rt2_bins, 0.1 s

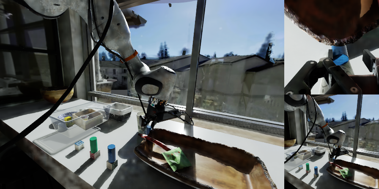R 649 -128 58, 15 33 -93, -89 46 3, 57. Camera 89 -414 389, 84 49 -22, 51 -86 2

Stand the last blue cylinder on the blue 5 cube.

0 128 128 128 128 128 128 93
